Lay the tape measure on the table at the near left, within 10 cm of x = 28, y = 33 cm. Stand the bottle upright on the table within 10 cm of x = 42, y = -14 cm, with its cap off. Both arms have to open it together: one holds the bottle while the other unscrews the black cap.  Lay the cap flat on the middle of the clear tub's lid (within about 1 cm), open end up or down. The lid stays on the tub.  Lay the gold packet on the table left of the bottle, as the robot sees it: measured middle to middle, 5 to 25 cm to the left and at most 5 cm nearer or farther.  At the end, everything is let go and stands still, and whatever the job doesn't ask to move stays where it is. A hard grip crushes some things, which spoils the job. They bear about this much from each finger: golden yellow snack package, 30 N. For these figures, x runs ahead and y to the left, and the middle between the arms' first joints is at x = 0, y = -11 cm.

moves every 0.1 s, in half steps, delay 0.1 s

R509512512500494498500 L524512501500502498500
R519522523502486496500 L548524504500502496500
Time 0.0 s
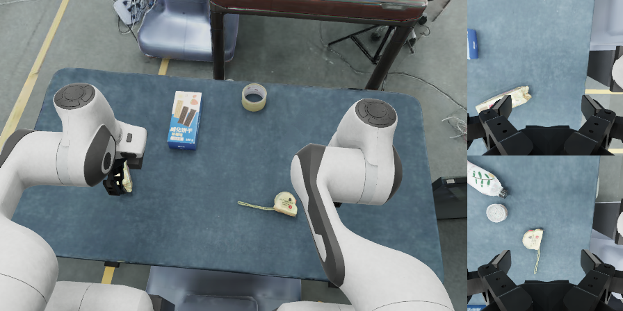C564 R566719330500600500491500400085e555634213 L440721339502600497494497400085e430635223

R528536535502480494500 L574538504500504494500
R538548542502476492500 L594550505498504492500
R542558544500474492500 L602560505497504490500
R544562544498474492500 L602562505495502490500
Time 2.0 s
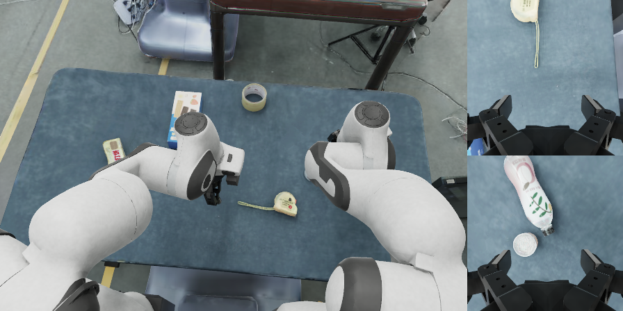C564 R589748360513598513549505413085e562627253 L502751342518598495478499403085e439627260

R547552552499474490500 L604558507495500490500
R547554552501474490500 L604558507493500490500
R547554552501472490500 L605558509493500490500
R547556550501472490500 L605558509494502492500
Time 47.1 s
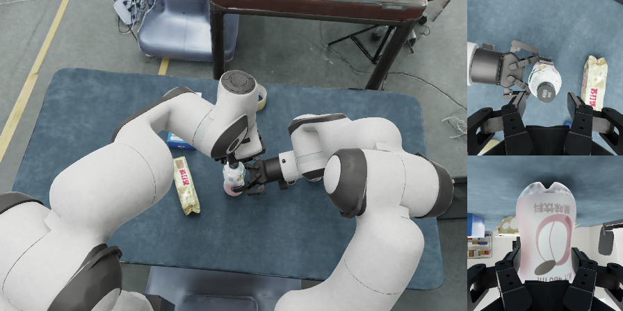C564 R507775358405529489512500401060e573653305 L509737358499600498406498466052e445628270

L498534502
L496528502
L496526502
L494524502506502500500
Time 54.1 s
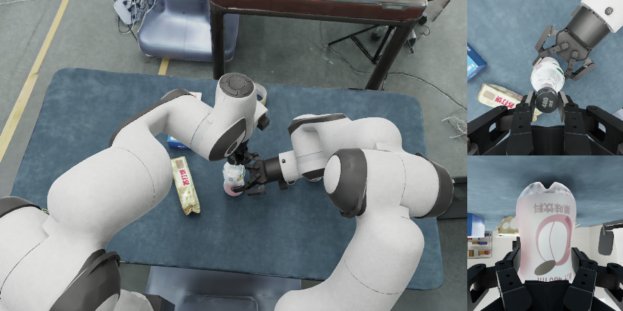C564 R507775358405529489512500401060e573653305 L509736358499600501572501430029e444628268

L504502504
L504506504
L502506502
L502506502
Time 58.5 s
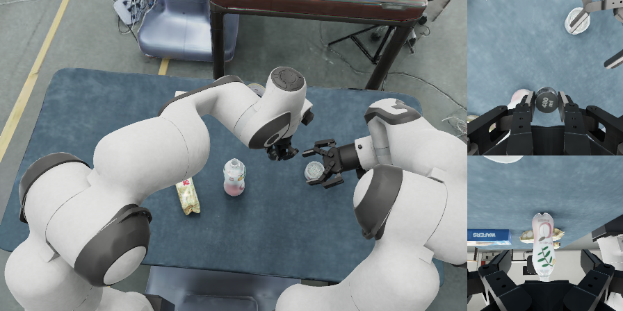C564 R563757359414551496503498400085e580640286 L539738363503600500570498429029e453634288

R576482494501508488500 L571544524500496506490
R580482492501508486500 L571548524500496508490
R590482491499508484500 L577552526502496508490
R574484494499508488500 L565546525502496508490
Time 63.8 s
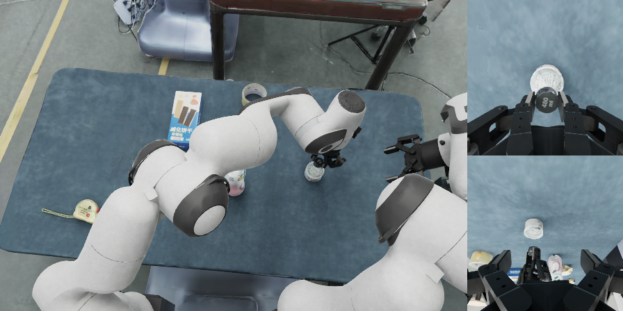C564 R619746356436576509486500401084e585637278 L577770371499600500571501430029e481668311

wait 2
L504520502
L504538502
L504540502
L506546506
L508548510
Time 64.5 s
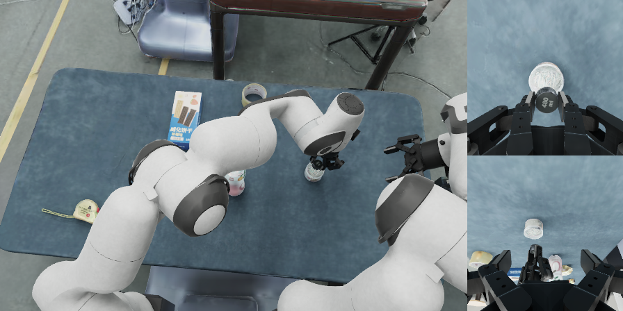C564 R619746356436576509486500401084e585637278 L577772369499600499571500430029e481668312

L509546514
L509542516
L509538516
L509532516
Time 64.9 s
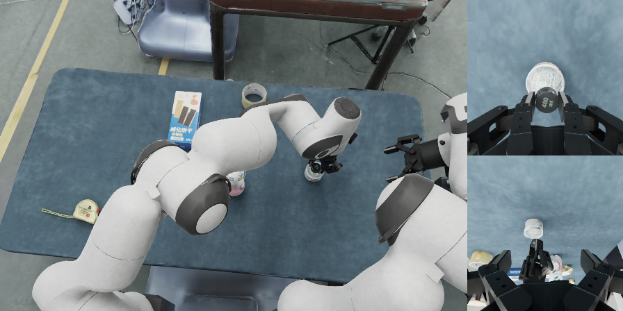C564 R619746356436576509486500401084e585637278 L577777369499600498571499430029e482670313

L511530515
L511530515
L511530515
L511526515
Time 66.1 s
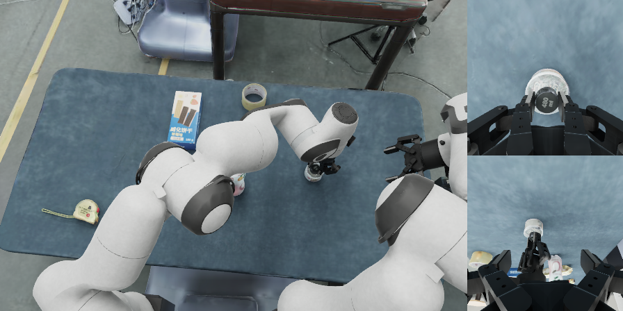C564 R619746356436576509486500401084e585637278 L578783371500600500571500429029e484673313

hold
hold
L496500498
L496498498
L496498498
L496498498
L496498498
L496498498
L496498498
L496498498
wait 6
L498498498500500500532
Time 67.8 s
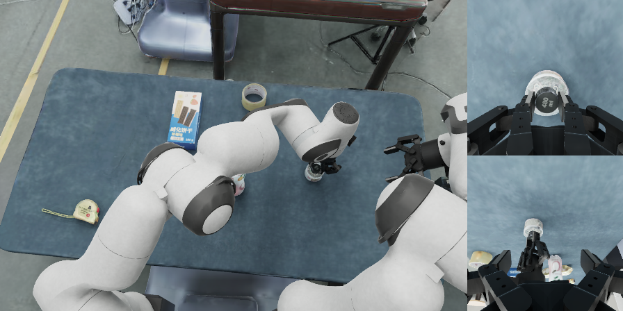C564 R619746356436576509486500401084e585637278 L578783371500600500571500430029e484674313

L498498498500500500532
L498498498500500500532
L500498498500500500524
L500498498500500498512
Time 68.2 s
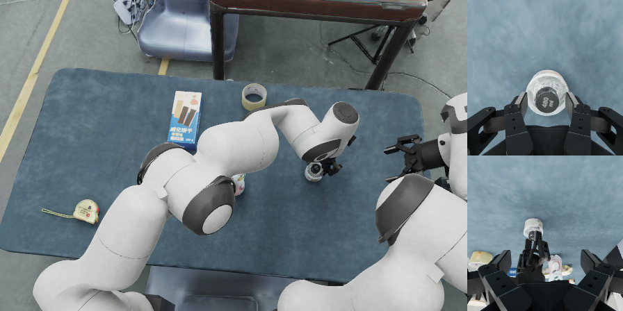C564 R619746356436576509486500401084e585637278 L578783371500600500571500430054e484674313

hold
hold
hold
hold
hold
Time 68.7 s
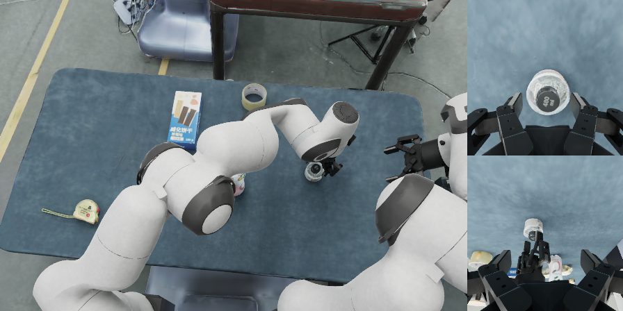C564 R619746356436576509486500401084e585637278 L578782371499600500571501430060e484674313

hold
hold
L502476500
L502452500
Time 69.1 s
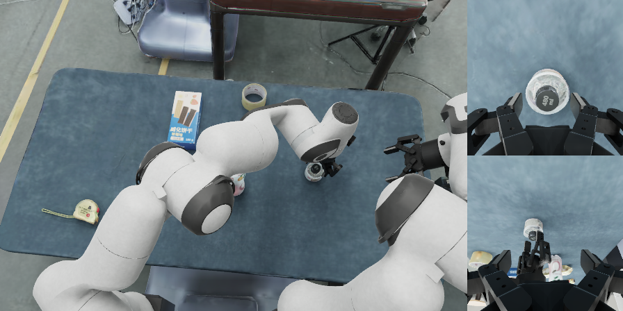C564 R619746356436576509486500401084e585637278 L578782371500600500571500430060e483673313

L494416494
L485388487
L469372474
L456368462494498504500
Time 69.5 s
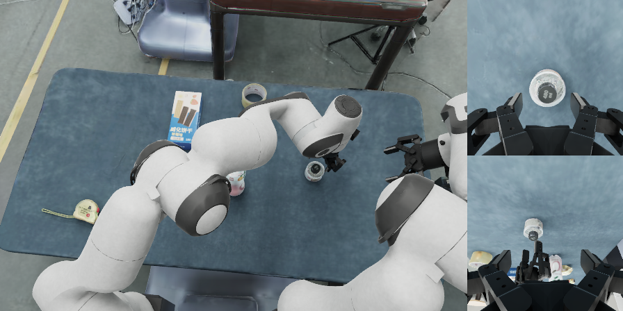C564 R619746356436576509486500401084e585637278 L578771372502600502571500430060e481668311

L462408466494500504500
L471450473494500502500
L483488481494500500500
L493510484492500500500
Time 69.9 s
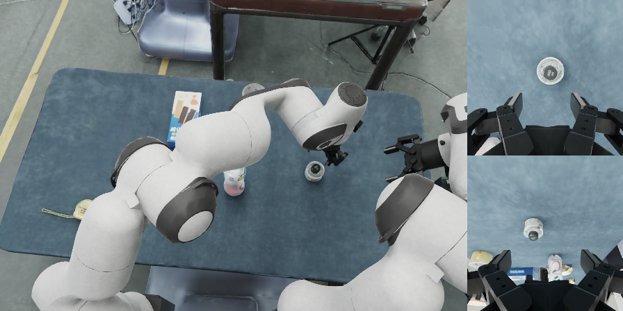C564 R619746356436576509486500401084e585637278 L574756369500600503571502430060e476657307

L499514490492500500500
L506510492492500498500
L508504498
L506502502
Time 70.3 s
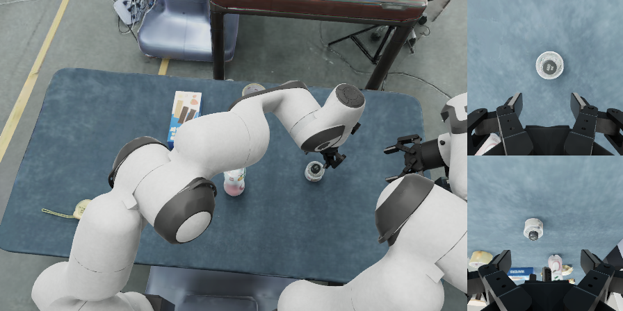C564 R619746356436576509486500401084e585637278 L572757367500600501572501431060e476657306

L504502504
L504500506
L504500506
L504500506
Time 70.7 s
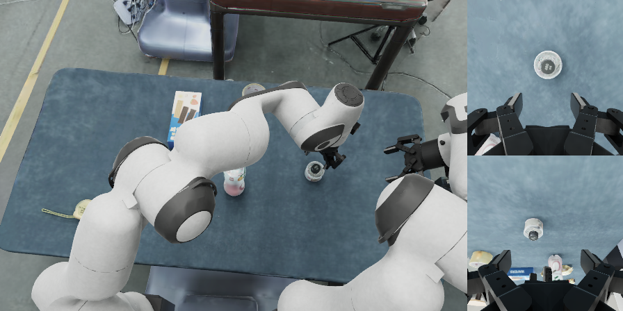C564 R619746356436576509486500401084e585637278 L573757367500600500572500430060e476657307

L502500504
L502500500
hold
hold
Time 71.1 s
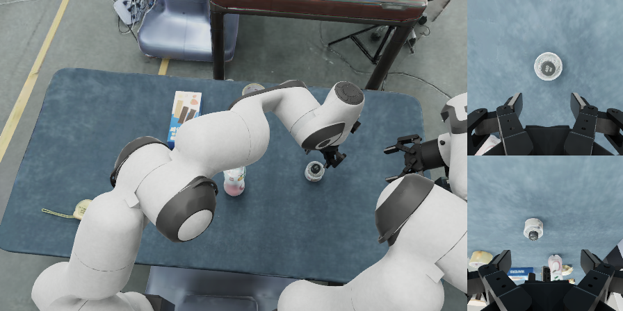C564 R619746356436576509486500401084e585637278 L573757367500600499571499430060e476658307

hold
hold
hold
hold
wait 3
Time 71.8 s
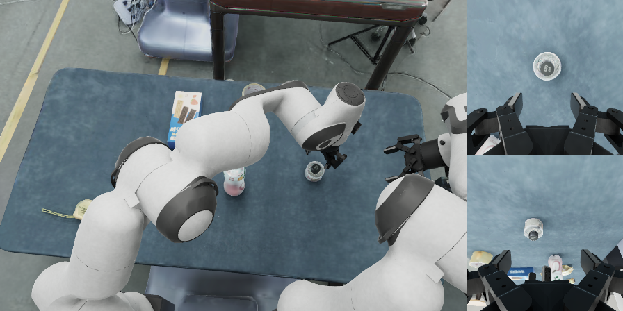C564 R619746356436576509486500401084e585637278 L573758367500600499571499430060e476658307

hold
hold
hold
hold
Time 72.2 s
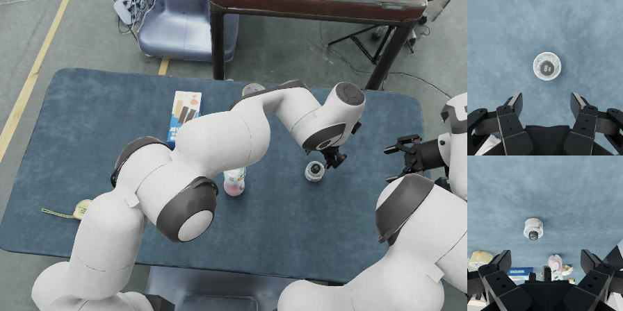C564 R619746356436576509486500401084e585637278 L573758367500600499571499430060e476658307

done
